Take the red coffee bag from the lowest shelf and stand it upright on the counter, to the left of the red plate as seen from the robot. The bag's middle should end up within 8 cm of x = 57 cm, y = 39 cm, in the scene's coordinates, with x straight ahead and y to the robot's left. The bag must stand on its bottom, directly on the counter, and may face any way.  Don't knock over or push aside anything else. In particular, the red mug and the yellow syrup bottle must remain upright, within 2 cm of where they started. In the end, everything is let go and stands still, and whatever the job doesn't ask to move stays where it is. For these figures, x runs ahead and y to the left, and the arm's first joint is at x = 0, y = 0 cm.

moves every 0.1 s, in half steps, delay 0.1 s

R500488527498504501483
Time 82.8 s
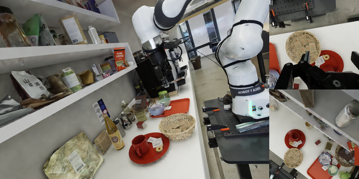C512 R533544399508600500448504415088e645454394

R501476554493510504483
R501476556493510504486
R503466571492512506500
R506460578490512506500
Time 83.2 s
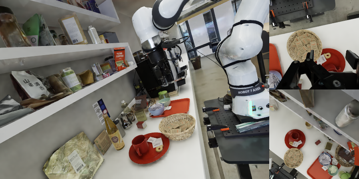C512 R532542404507600497443501418071e645454395

R507456582490514508500
R509452591488516507500
R510450593486518509500
R510450593484520508500
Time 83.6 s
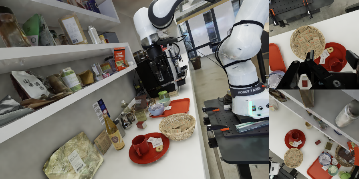C512 R532538416502600491436494423071e646454395

R510458570486514505500
R508458568484516506500
R506456567484518508500
R504454577479522509500
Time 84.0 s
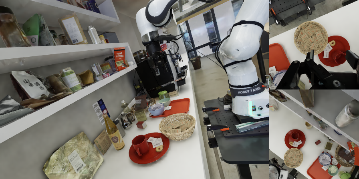C512 R532533428496599485429487431071e647454395

R504462559482516508500
R503462563482518508500
R501462566479520509500
R499460572477522509500
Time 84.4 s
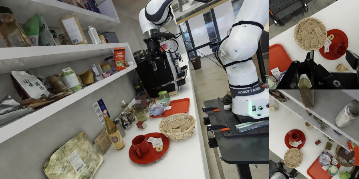C512 R533528439489597479423478440071e646454396

R501456582475524510500
R500454586474526512500
R497456580477524511500
R497456580475526510500
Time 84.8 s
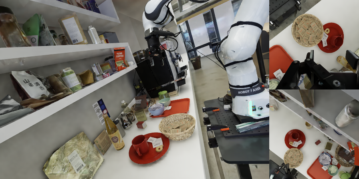C512 R533522450479594472417468454071e644453398

R497456582474526512500
R496460575477524511500
R495458579477526511500
R495456581475528510500
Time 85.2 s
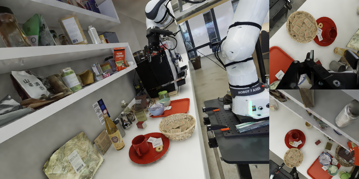C512 R533517462468589466414458471071e641452402

R495460573477524511500
R495458579475528510500
R492456583475530510500
R493460572475526508500
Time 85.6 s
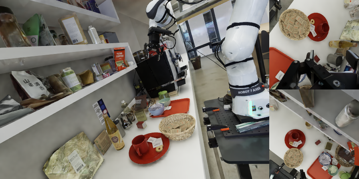C512 R533512473457582462415450487071e637451405

R494458577475528508500
R491456580473530510500
R492458574475528508500
R493458581475530508500
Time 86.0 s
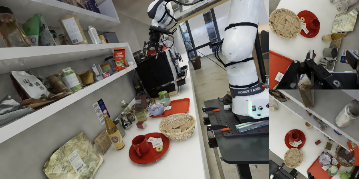C512 R532507484447575461417444504071e633450410

R490456584473530510500
R489458578475528508500
R490458582475528508500
R490456586475530510500
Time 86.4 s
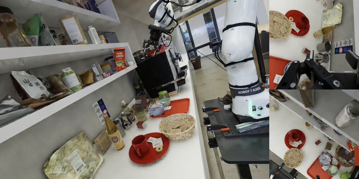C512 R531501496436567462423440522071e628449414

R489458582475528508500
R488456584475528508500
R485454587475528508500
R485454587475526510500
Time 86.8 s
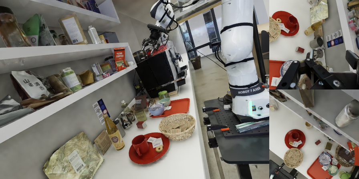C512 R530496507427559466432438539071e624450419

R482454590475526510500
R481454594475526508500
R479454596475526508500
R483464572481518504500
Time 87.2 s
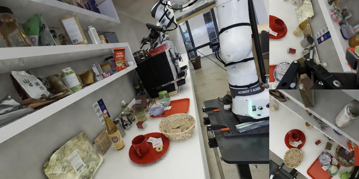C512 R527489520419551471443439555071e618450425

R479464571483518504500
R476462574482518506500
R472454584480522507500
R479464569483516504500
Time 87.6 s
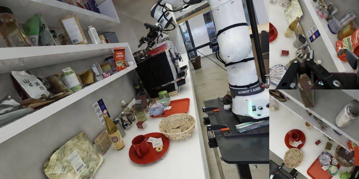C512 R524484530414545476451441565071e613452430

R473466570483516504500
R468464566485514504500
R464464565485514504500
R474474549489510502500
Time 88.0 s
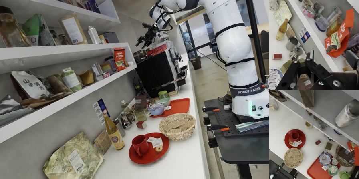C512 R520479539410540481460444572071e608454435

R473478543490508500500
R475480537490508500500
R475478535491508502500
R476480531491508502500
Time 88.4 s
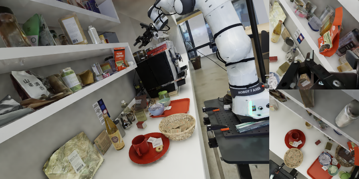C512 R516476544409539484463446576071e604456439

R479484528493506502500
R481486526494506501500
R480488524494506501500
R480488522494506501500
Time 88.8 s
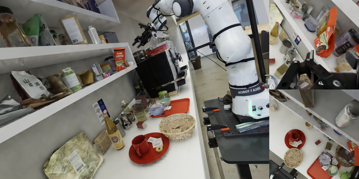C512 R514474547409537484465447577071e602458441

R478486522494506501500
R481488520496506501500
R485490519496506501500
R488492518496506501500
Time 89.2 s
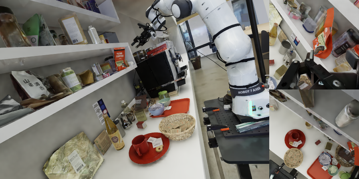C512 R512473548408537485466448578071e601458442

R490494516496506501500
R492494515496504501500
R493494513
R493494513
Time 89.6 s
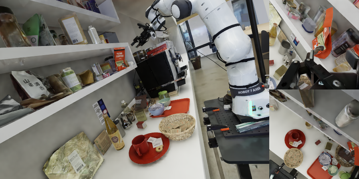C512 R511473548408537485466448579071e601459442

R495496511
R496496509
R497498505
hold
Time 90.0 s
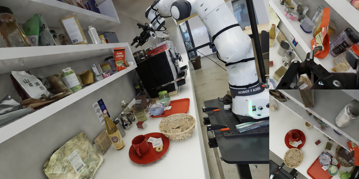C512 R511472550408537486467449580071e600459443

hold
hold
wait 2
R479506495502500500495
R457512492502500500495
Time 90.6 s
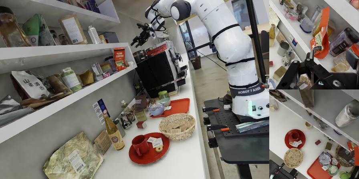C512 R510472550408537486468449580071e600460443

R431520487502500500495
R414526483
R430522485
R428522485
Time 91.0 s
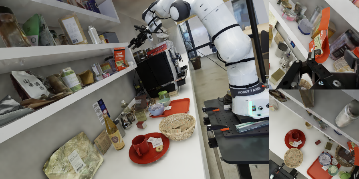C512 R501474549408536486468449580066e598460443

R430520485
R439514487
R440514485
R444512484
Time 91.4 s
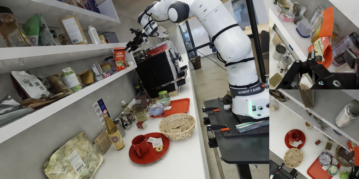C512 R491477546408536486468449580066e594461443

R450510486
R465508490
R471506493
R475506494
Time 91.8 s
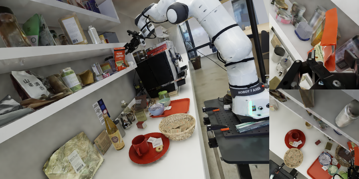C512 R484479544408536486468449580066e592462443

R475504494
R473506491
R477506492
R477506492
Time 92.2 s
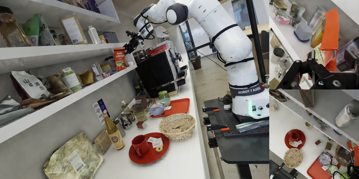C512 R481479544408536486468449580066e591463443

R479504495
R481504495
R484504496
R489504495
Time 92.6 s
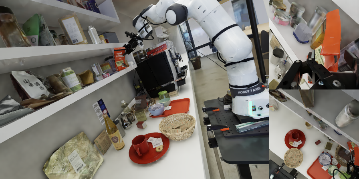C512 R479480543408536486468449580066e590463443

R491504496
R493502496
R493502496
R493502496500500498460
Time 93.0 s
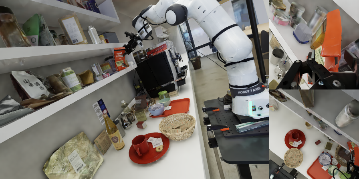C512 R478480543408536486468449580066e590463443

R495502497500500498460
R496502499500500498460
R500502500500500498460
R503502503500500498460
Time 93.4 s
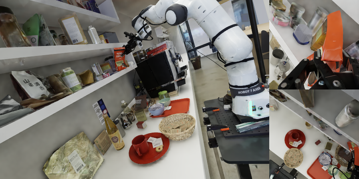C512 R477480542408536486468449580039e589463443

R503502503500500498466
R504502501500500500475
R502502499500500500479
R502502499500500500481
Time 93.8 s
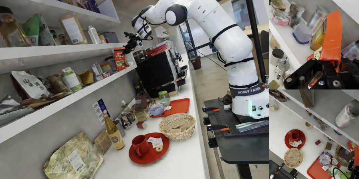C512 R477480543408536486468449580019e589463443

R502502499500500500481
R502502499500500500482
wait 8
R505494495
R510486492
R526486477
R541486465
R561486445
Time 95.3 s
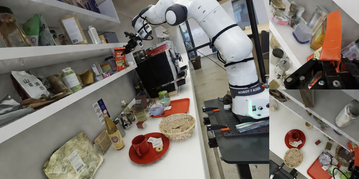C512 R478480543408537486468449580018e590463442

R575486430
R565488435
R571488429
R572490425
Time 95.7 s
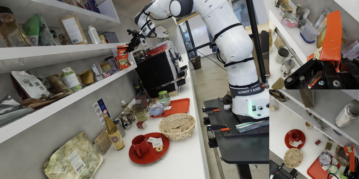C512 R487479537408538486468451581018e597457436

R577492420
R572494408505496503490
R566498399505496503490
R557500390505494503490
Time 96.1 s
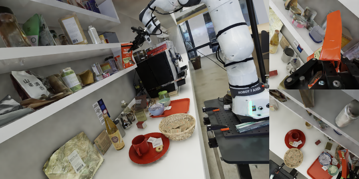C512 R496480528408538486467451581018e607453429

R541498409505496503490
R523500405505496503490
R511506402505496503490
R503510394507494504490
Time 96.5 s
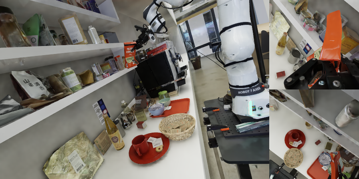C512 R502482517409537484466452581018e618450421

R501506410508496502490
R499506411508496502490
R495506410508496502490
R488510405508494502490
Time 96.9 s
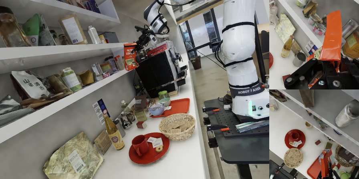C512 R501485504409537482465452580018e625449416

R491506420508496502490
R486506421507496504490
R484506420507496504490
R478508412507496504490
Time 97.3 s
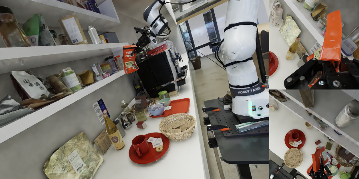C512 R498490492410538479462453579018e629449412

R481500427507496506490
R477500425507496506490
R477500425506496508490
R473504417506496508490
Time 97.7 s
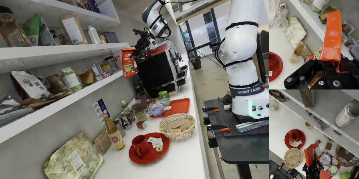C512 R494494481411539477459453578018e632450409

R478498431506498508490
R476500428507496506490
R477500426507496506490
R472502419507496506490
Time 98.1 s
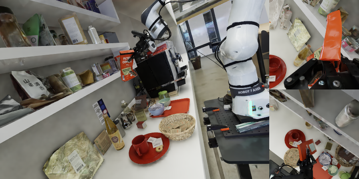C512 R490498470411539475457452577018e634450408

R477498435504496507490
R476500430504496507490
R474500430504496507490
R470504421507496506490
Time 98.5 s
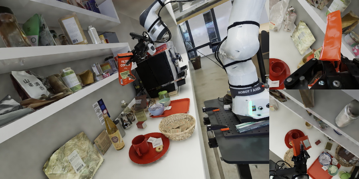C512 R486502459412538472455453576018e634450407

R475498434507496506490
R474498430507496506490
R472498429504496507490
R467502422504496507490
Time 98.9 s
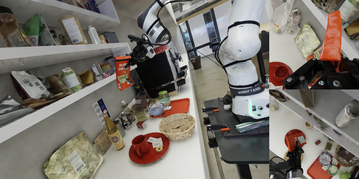C512 R482506448413539470453453575018e634450406

R472500436505496505490
R471504433507496506490
R467506432505496505490
R461510425505494505490
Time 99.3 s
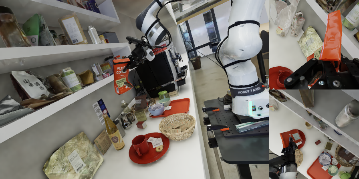C512 R479509437413538468451452573018e633450406

R465508440505496505490
R461510439505496505490
R460514437505496505490
R458518428505494505490
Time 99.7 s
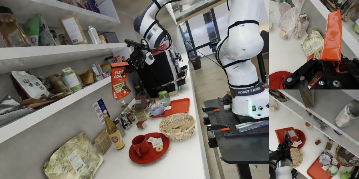C512 R476513426414538465450452572018e631449406

R461512439505496505490
R459514439505496505490
R455514438505496505490
R451518431505494505490
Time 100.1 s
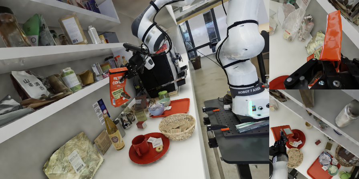C512 R473519416416538463447453571018e627449406

R454510444505496505490
R450516443505496505490
R448518442504496507490
R444526433502494507490
